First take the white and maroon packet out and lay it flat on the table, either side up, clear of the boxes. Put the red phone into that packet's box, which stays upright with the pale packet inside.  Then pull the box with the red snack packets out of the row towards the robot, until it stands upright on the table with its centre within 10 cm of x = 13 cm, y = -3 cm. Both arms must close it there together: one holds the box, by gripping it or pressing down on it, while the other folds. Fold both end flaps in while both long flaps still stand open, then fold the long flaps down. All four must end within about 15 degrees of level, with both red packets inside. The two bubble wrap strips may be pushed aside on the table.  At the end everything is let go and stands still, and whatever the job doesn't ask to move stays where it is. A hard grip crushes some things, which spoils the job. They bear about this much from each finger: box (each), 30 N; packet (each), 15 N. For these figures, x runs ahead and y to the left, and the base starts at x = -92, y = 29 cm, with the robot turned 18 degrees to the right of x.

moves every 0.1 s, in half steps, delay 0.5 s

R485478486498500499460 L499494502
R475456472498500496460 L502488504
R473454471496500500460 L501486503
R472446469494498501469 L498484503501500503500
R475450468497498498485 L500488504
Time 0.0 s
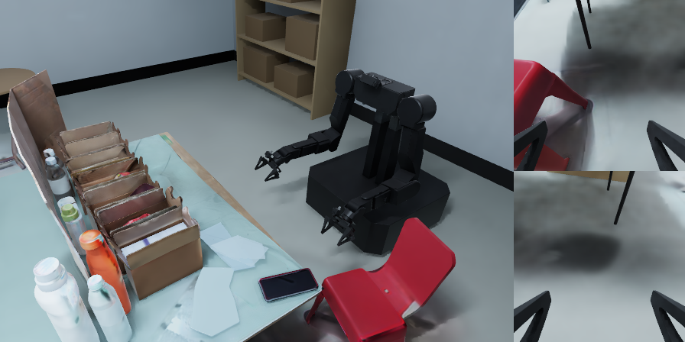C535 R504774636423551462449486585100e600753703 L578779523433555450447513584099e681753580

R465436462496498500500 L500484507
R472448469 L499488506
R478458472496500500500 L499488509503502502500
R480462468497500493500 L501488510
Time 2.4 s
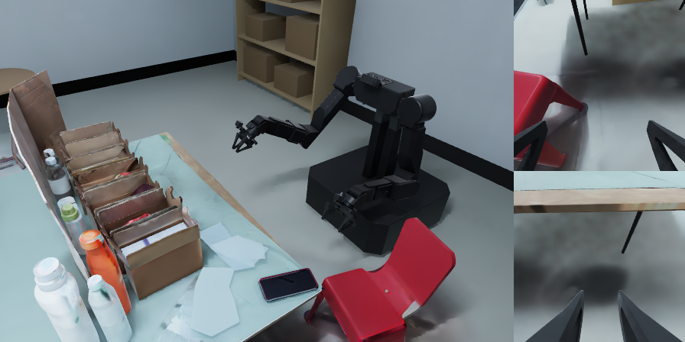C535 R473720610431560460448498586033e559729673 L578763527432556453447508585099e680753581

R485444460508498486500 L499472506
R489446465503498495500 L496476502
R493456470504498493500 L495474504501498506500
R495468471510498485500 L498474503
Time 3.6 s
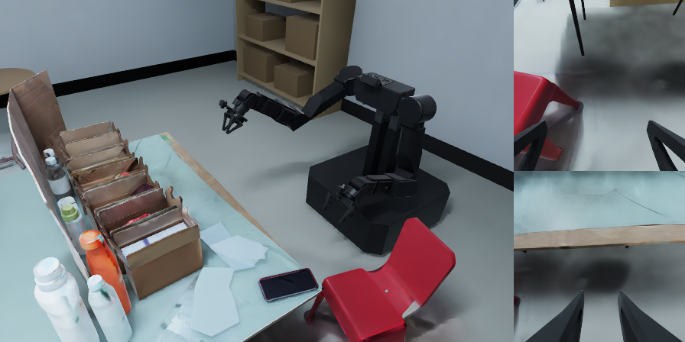C535 R464689597445575465447501585033e541696657 L578754531432558455447503585099e679753581

R491452469515500483500 L497470505501500506500
R500452474510498492500 L495474504
R506478490508498491500 L504456500502502501500
R505510496507500493500e510436499 L514434500503502495500
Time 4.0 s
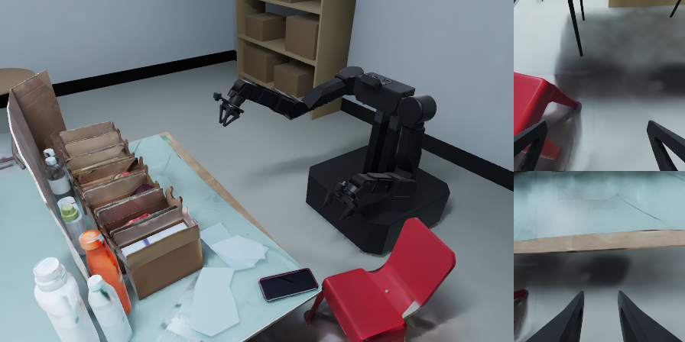C535 R462678593451581467447502585033e538678653 L578751531431558456447502585099e678753581

R510510499508500491500e513438499 L511414493498502499500
R500494504508500503500 L514408490496504502500
R506486499 L514446490
R504492493 L507470488495500504500
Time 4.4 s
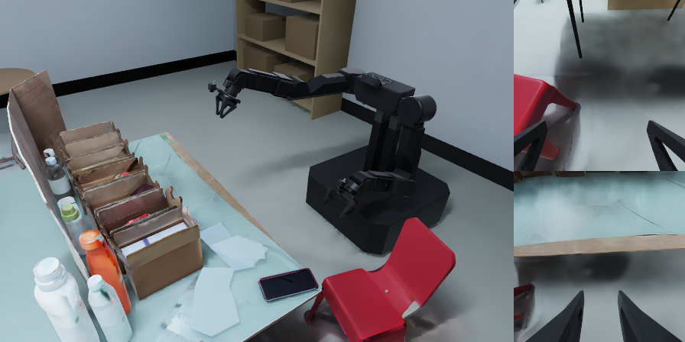C535 R460666589455584470448502585033e538654651 L578748533431559457447500585099e676753581

R504502493 L510466495499500497500e504476482
R504492493 L514470497501500494500e507470481
R503480492e501476494 L506466494
R503482495e503468495 L506454499498504499500
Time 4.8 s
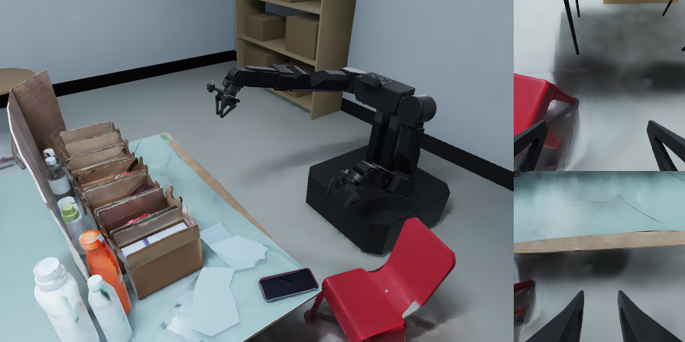C535 R460665590457586472448502585033e540644652 L580735534432562461449499586099e673752576

R499480506510502504500 L503462502e503470483
R506492490 L509440494497502501500e503462469
R505490489e500484493 L512460500e509460478
R501480491e501468494 L504460498e512460484
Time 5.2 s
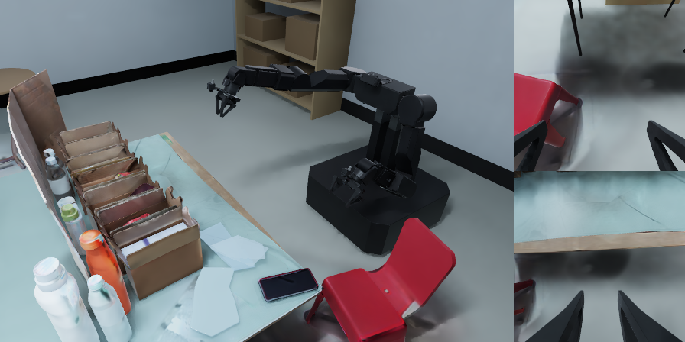C535 R461665589458586470447503585033e540644652 L582732532433563460449499586099e674750574

R494476510510502504500e503462495 L507444500497504498500e504456474
R499470502e500470496 L509454501e508456476
R504470493e503470495 L503456495e509462478
R503474495e503472495 L504452500498502499500e504460472
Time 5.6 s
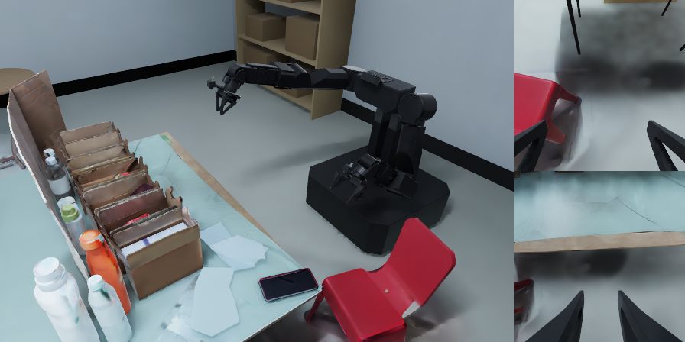C535 R461663589458586471447503585033e540641652 L584728532433565463450498586099e674747570

R510470488496498495500e503466495 L505460503e507460474
R503474495 L513432491496504500500e511452460
R504478490e501478494 L516458501500504496500e515454472
R506474490 L509458494493502500500e517458473
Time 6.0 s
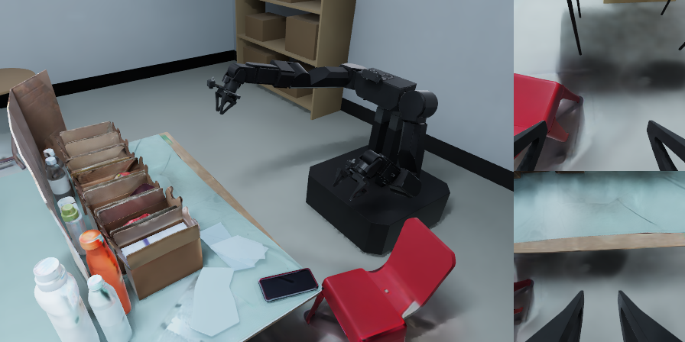C535 R460661590456586474448499585033e540639651 L585723532433565463450499587099e675743567

R506480490e501478494 L515448498498504496500e513450464
R506480490e501478494 L518456502501504494500e516450463
R506476490 L510456492493502500500
R505486492 L508458498497502498500
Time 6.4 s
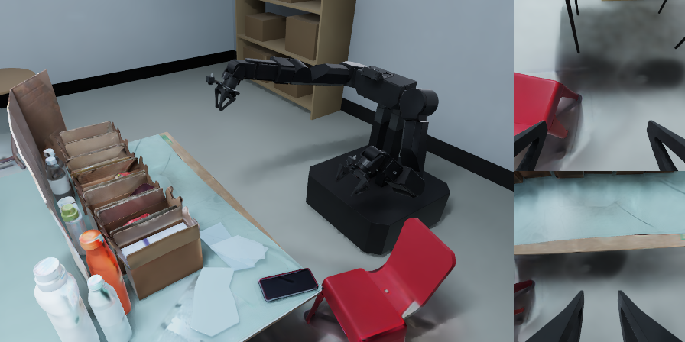C535 R460658590456586473448500585033e540636652 L587718532434567465452497587099e676738563

R505486489 L511468502e515454465
R505486489 L501470498e523454460
R508490491 L526468493497506493500
R509480489 L524472499501506494500
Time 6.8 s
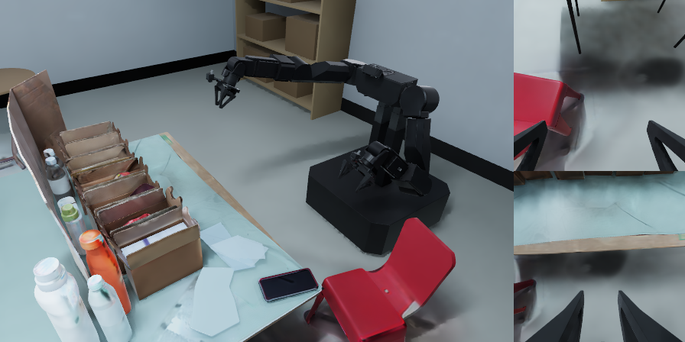C535 R460655590457586473448501585033e540633652 L589712531434567466452499588099e680732557

R507474488 L515470488493500500500e534448469
R507482488 L525466487498502499500e547432459
R507482488 L529476495499504490500e547426459
R506478490 L519468488493498496500e530440471
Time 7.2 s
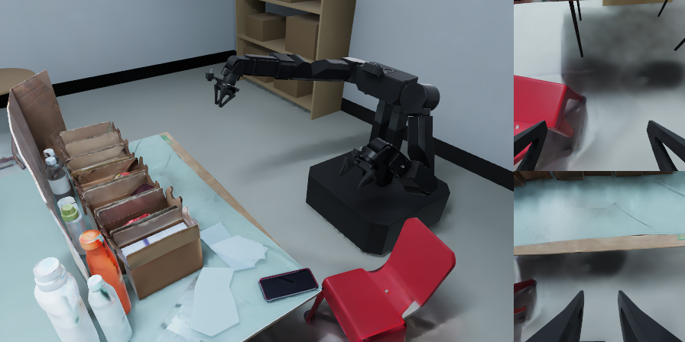C535 R460654590457586473448501585033e540631652 L590709532435568467453498589099e683726552

R506484490 L520472503500504496500e530440474
R506476490 L518474504500506496500e530438474
R506482490 L541462483494504494500
R506482490 L532478494501504494500e545430476
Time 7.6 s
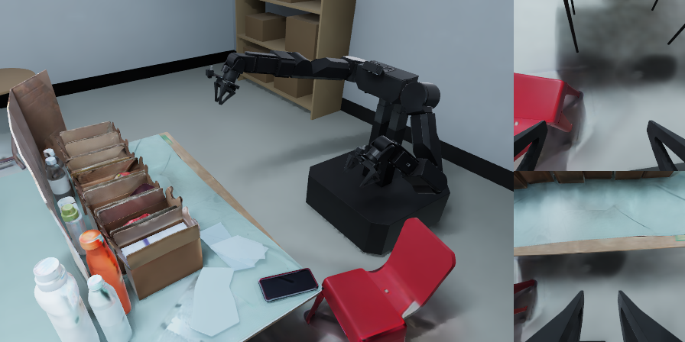C535 R460651591457586473448501585033e540628652 L594706530435569469455498589099e688719546

R503478495 L522476490e533436473
R503486499 L535472489497502493500
R501482503 L529482499501504494500e539436482
R499474502 L518480490e532442480
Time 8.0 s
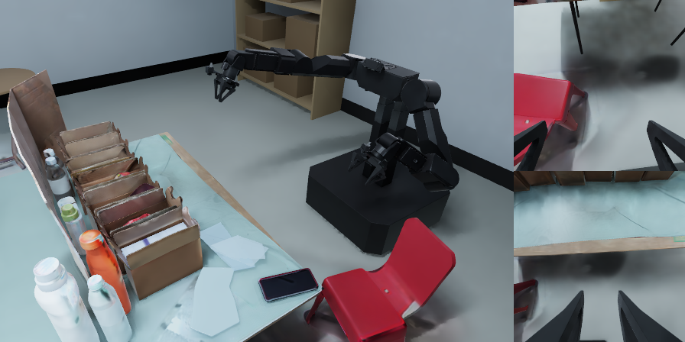C535 R460648590457586473448501585033e540625652 L597703529435570470456498590099e695710541

R499480502 L526488493497504493500
R499474502 L523494505503504492500e531448496
R498470499 L514482492e525446490
R500474500 L536482487499502494500e549432497
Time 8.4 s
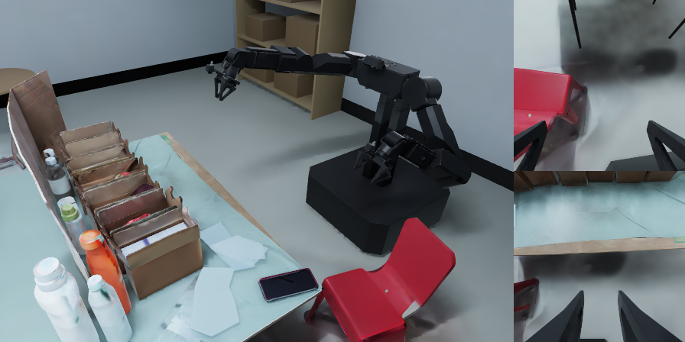C535 R461646589457586473447501585033e541623651 L602700528436572472457497590099e702701538

R499472502 L533484492501504494500e540438499
R499466502 L522476480490500496500
R499466502 L531484491502502497500e540446511
R499466502 L528482494e537446509
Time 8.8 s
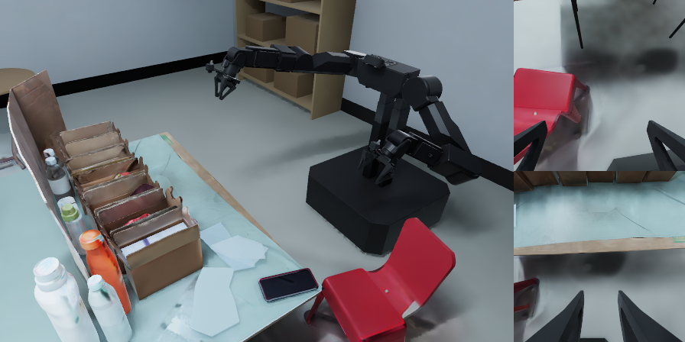C535 R461645589457586473447501585033e541622651 L605699526436572471458499591099e708693535

R499464502 L525482483499496494500e524452503
R499470502 L523470482498500499500e527450505
R499466502 L523476486e526454507
R499472502 L546492475497500493500
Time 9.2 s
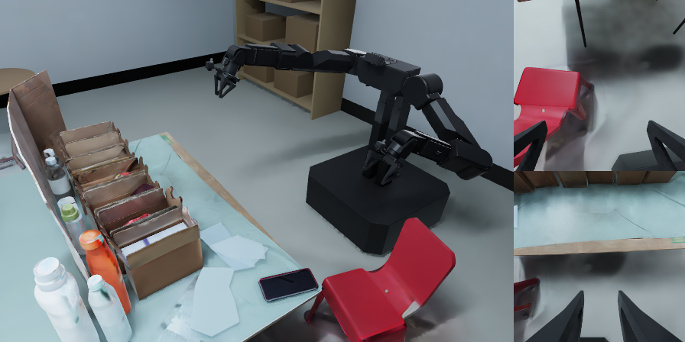C535 R461643589457586473447501585033e541620651 L610698525437572473460500592099e714685535

R499472502 L532488482e533452511
R499470502 L526484485500498493500
R499478502 L529484480499502497500
R499478502 L528484482
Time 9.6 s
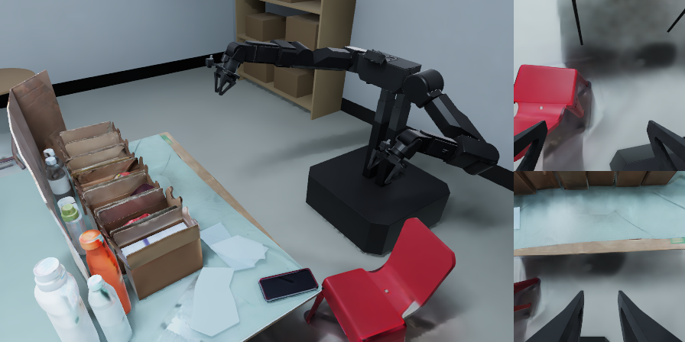C535 R461640589457586473447501585033e541617651 L614697524437574475461498592099e720680537

R499474502 L526486481499496494500
R499480502 L523490486499500497500
R499478502 L521486489
R499474502 L518488490
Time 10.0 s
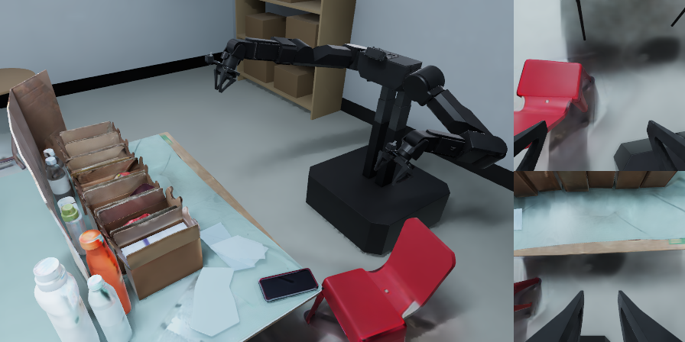C535 R461637589457586473447501585033e541614651 L619697523438574476463499593099e726673540

R499480502 L532494482500500496500
R499478502 L531492489
R499472502 L523488486
R499478502 L529496483499502497500
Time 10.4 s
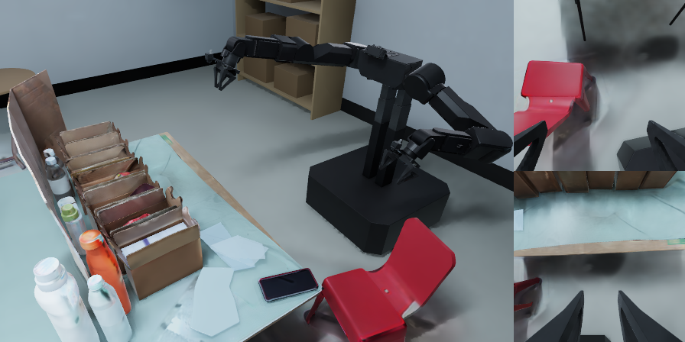C535 R461635589457586473447501585033e541612651 L624695520438575476464500593099e730669542

R499474502 L528492485
R497470501 L523488482
R499468502 L504480493
R499470502 L523486493504502498500
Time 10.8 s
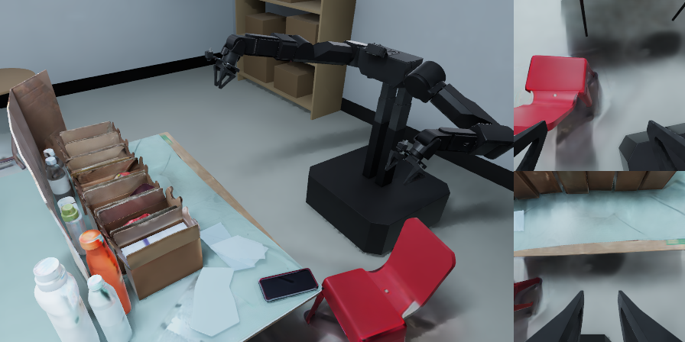C535 R461634589457586473447501585033e541610651 L628695519440576477464500593099e734665544

R499466502 L521482492
R499472502 L519486488501494498500
R499476502 L533490485501500498500
R499476502 L531488489
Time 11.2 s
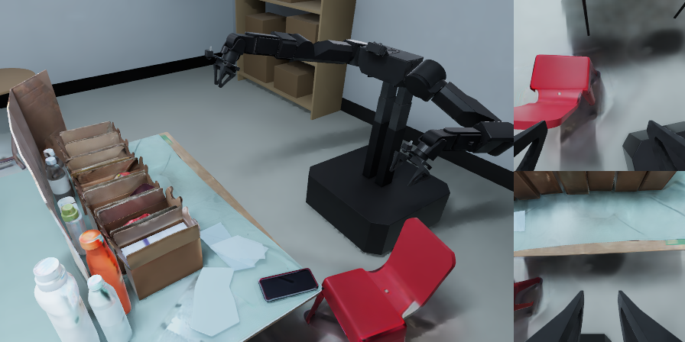C535 R461632589458586473447501585033e541608651 L632694517440576476465501593099e737662546

R499474502 L526492485502494497500
R499478502 L536498484502498497500
R499476502 L529490487e512488522
R499472502 L524490484502494497500
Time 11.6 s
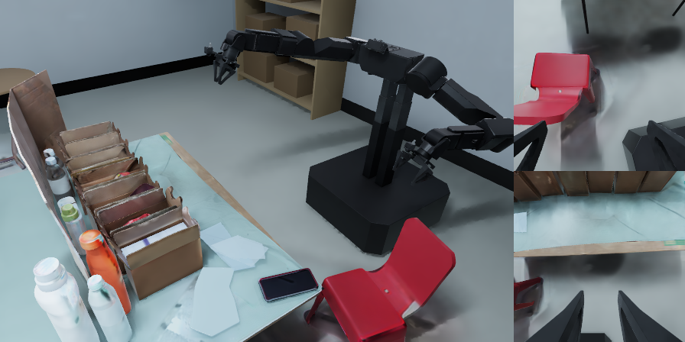C535 R461629589457586473447501585033e541605651 L634692516440577479467501594099e739659548

R499478502 L526496488502500497500
R499476502 L520486491
R499474502 L517486487
R497478501 L535502486502500497500
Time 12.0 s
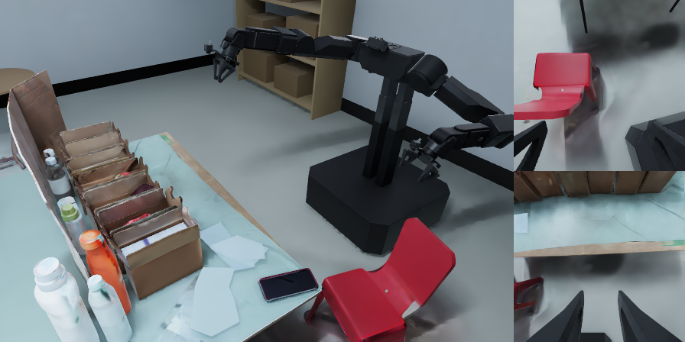C535 R461627589457586473447501585033e541603651 L639691514440578479468501595099e741656551

R499474502 L533496488
R499466502 L528484485504494498500
R499474502 L528488485500500500500
R499472502 L528490489
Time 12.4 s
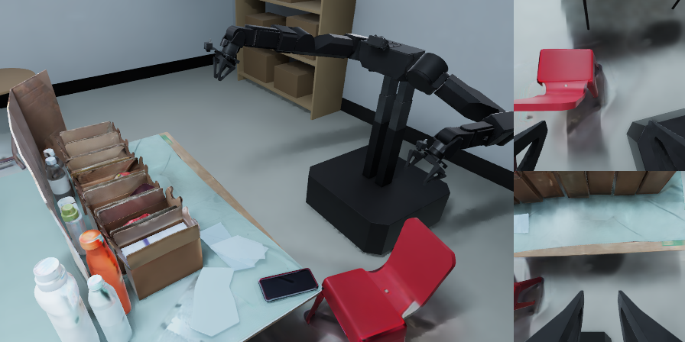C535 R461626589458586473447501585033e541602651 L643690513441579480469501595099e743654554

R497466501 L525482487
R499472502 L530492490504500498500
R499470502 L525488494
R499466502 L520482487
